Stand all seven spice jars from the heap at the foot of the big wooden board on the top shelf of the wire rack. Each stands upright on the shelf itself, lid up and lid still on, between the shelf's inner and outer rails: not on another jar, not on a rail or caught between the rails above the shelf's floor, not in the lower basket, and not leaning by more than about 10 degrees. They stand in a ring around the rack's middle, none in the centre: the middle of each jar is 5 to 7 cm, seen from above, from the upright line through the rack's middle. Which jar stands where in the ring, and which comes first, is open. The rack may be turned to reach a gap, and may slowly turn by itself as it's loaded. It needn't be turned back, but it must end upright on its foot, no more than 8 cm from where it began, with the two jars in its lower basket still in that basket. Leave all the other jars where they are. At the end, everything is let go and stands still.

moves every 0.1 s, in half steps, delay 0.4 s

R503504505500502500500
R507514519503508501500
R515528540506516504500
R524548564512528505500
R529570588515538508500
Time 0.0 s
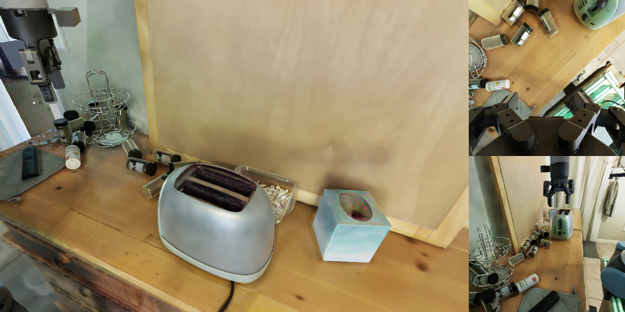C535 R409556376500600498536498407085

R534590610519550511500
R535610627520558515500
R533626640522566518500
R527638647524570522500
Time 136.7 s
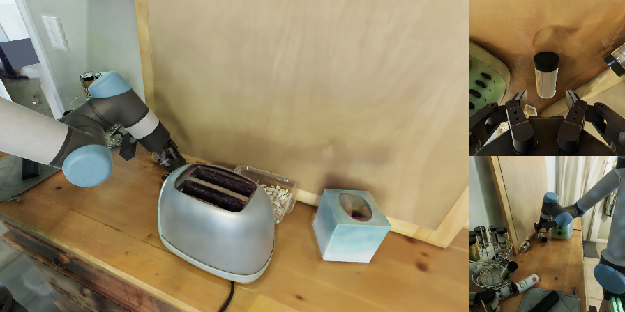C535 R470616390548587513474500597060

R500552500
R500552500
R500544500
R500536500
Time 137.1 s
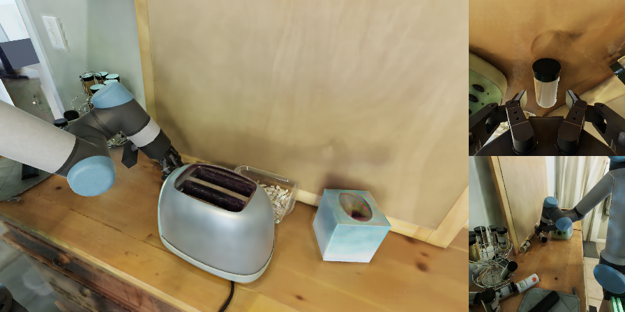C535 R470621390548587513474500597060

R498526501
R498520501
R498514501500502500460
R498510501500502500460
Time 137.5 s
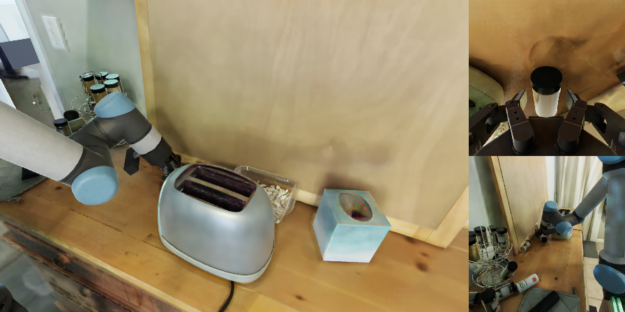C535 R470626390548587513474500597060

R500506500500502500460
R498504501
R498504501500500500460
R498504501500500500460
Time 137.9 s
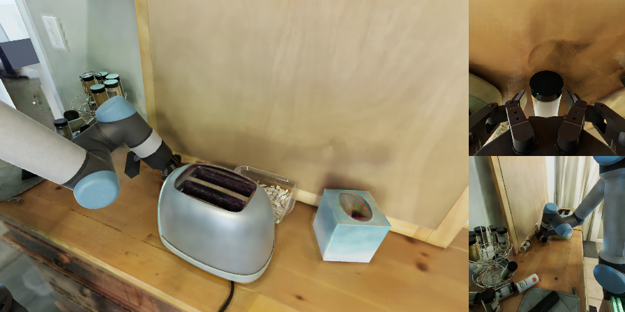C535 R470628390548587513474500597060

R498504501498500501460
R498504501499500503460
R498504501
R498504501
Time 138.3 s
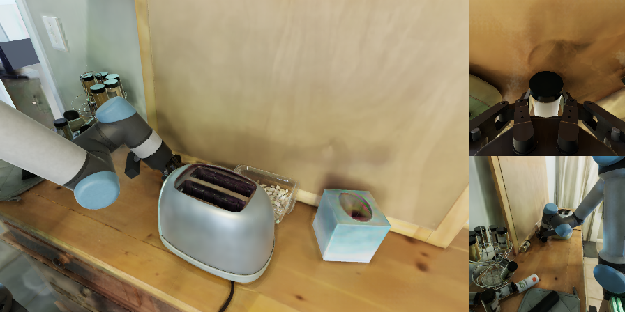C535 R471629390549586513475500597040

R497504499
R497504499
R497504499
R497504499
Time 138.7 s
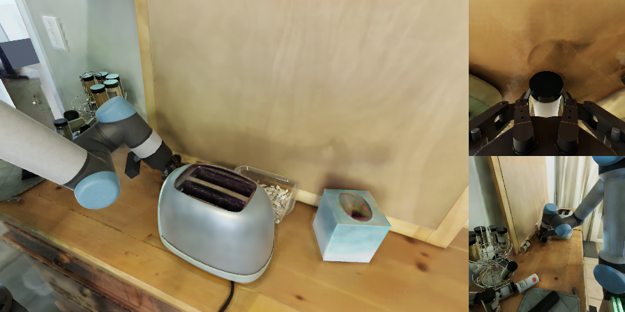C535 R471629390549586512475500597040

R497504499
R497504499
R497492499
R497480499
R497470499
R500460500
R501452502
R503448501
R500446500
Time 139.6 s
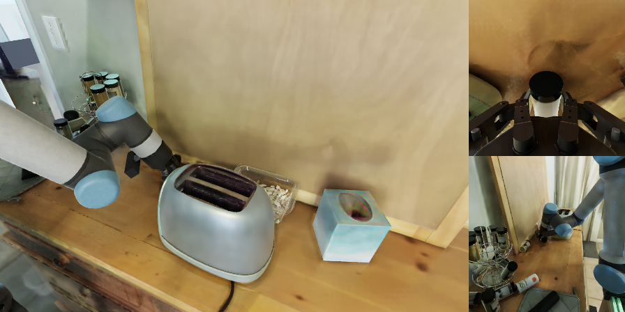C535 R470628390548587512475500597040

R497444499
R495446498509512500490
R491446495516526501490
R488448495524538504490
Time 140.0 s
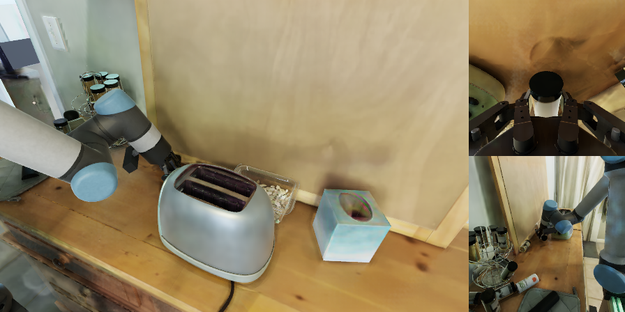C535 R470623390547587512475500597040

R483450493527548505490
R480452492529554506490
R478452491532556507490
R477454489532558507490
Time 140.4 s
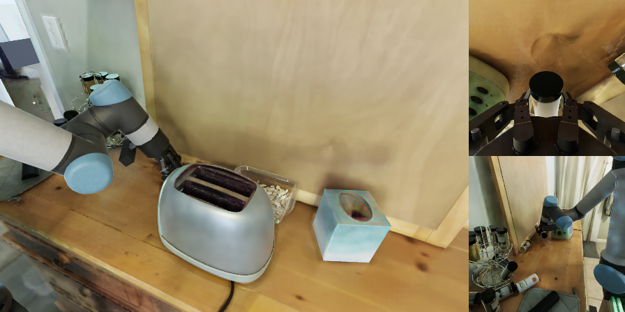C535 R469618390548587512481497598040

R477454489533558508490
R474456488533558508490
R473456486533558508490
R472458487533558508490
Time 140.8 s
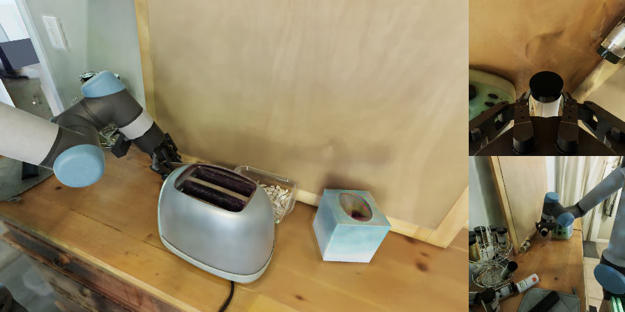C535 R466613389548587512504484599040

R472458487532558507490
R472458487532556507490
R472458487532556507490
R472458487533556508490
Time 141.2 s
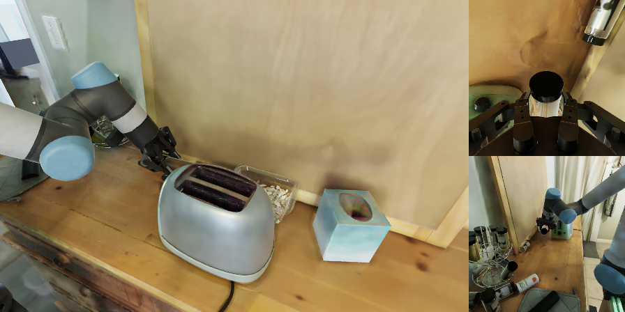C535 R463608387548587512528472592040

R472458487533558508490
R472460487533558508490
R472460487533558508490
R480468490525544506490
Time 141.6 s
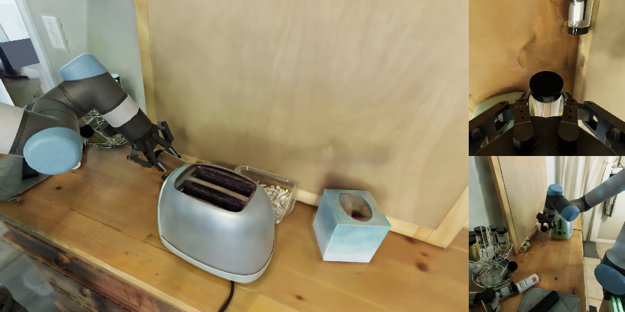C535 R460603386548587512549461578040

R486474494517530503490
R492482497510516502490
R497488499504508500490
R500490500
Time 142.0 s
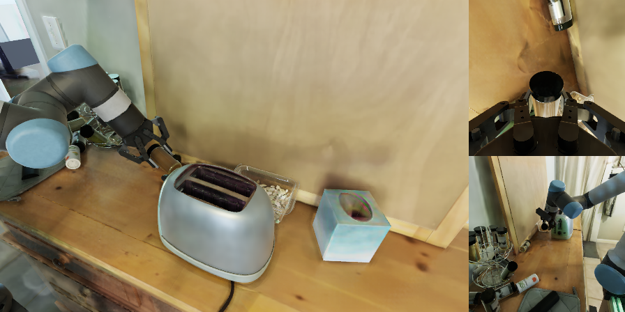C535 R457599384548587512567455558040

R500492500
R501492502
R501494502
R501496502
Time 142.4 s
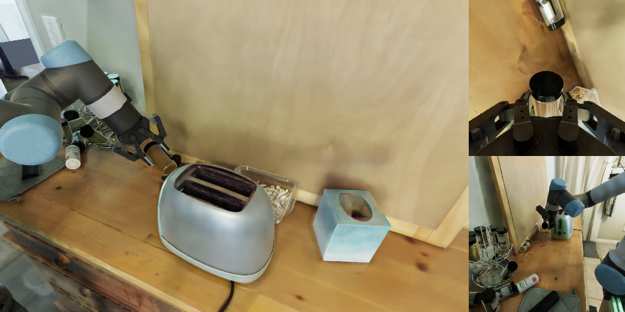C535 R456598383548587512572453552040

hold
hold
hold
hold
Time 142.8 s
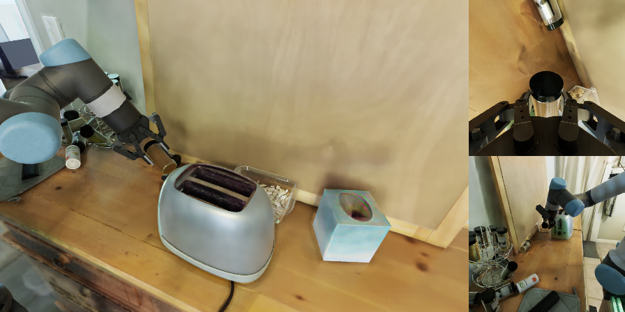C535 R456597384548587512572453551040

R498500501
R491496509504502500490
R484492521508506498490
R471484536514510497490
R457476554519514498490
R444468567524518495490
R430460581531522496490
R415452590538526495490
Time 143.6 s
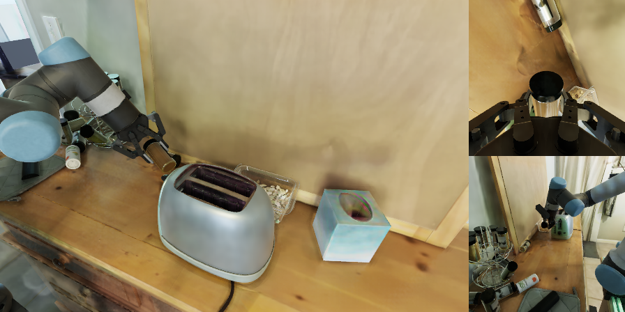C535 R455597385549586513572452550040

R401446597543528497490
R387442602548530499490
R375438603552530501490
R365434601555530504490
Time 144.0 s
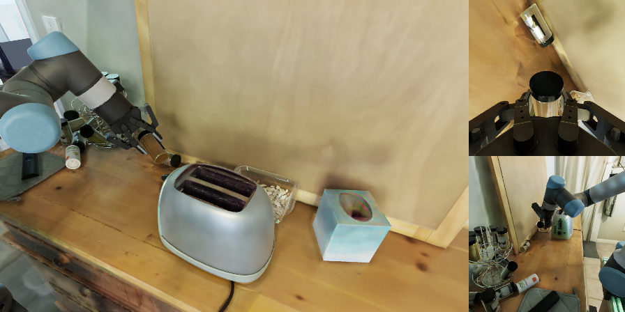C535 R448593394551584518575446539040

R355432600559530507490
R347430592562530512490
R342430586562528514490
R339430576562526519490
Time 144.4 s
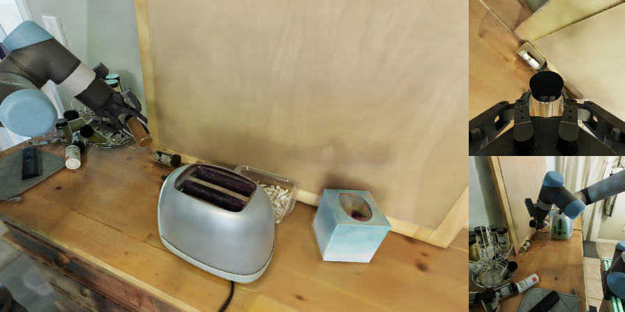C535 R436587404554580527578440521040

R341432566561524521490
R345434556560522522490
R351438546556520524490
R362442536552518524490
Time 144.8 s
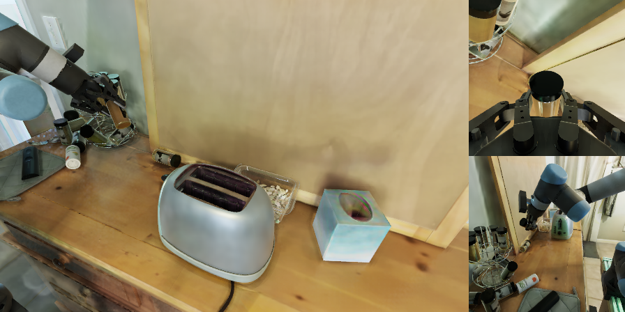C535 R416578417555573540581442493040

R375448527545514525490
R394456520538512524490
R416464514532508520490
R438474510522506514490
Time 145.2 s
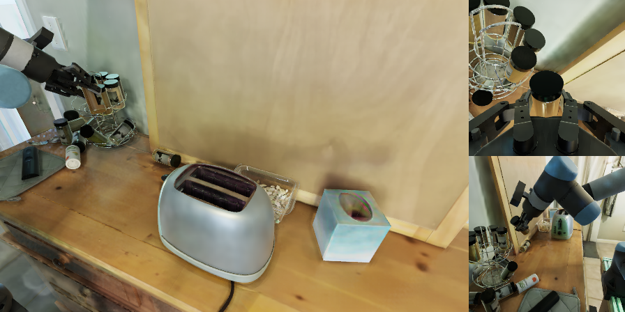C535 R397571424553567552585454473040

R461482506515504508490
R477488502509502505490
R489492501505502502490
R496494500
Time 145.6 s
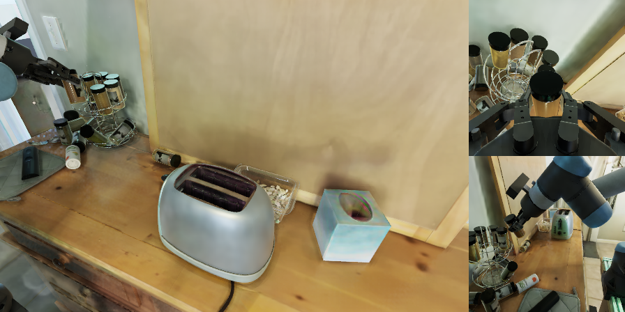C535 R385566426550563560587466464040

R498496501
hold
hold
hold
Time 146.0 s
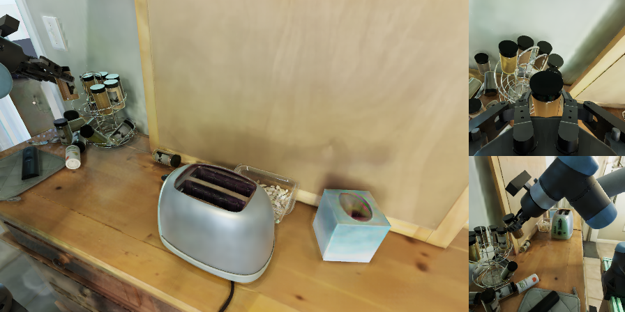C535 R382565426549562561587469462040

hold
hold
hold
R503506510511506504490
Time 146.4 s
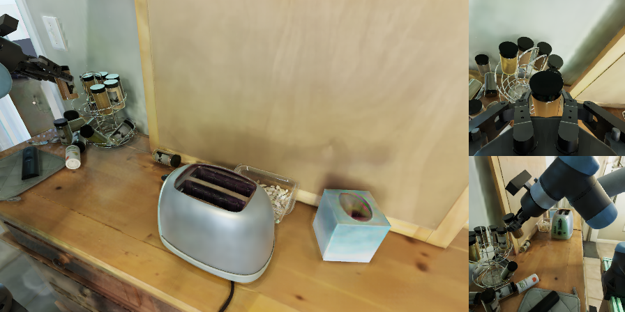C535 R382564426549561562587469461040

R503512521521512507490
R505518529531518509490
R506524535537522513490
R507526537540524514490
R508528539542526513490
R507530537545526514490
R507532537545528514490
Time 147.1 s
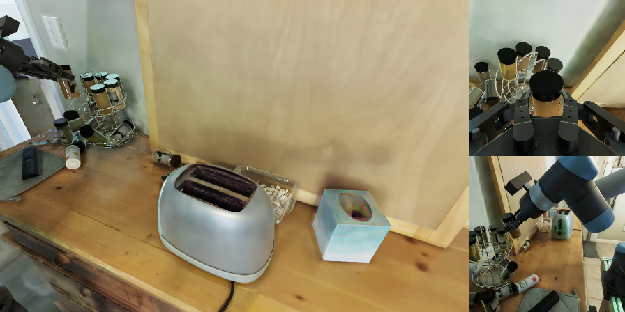C535 R383565429551556565585476454040

R506538530537522511490
R506542526529516508490
R504548518516510506490
R503552512509506505490
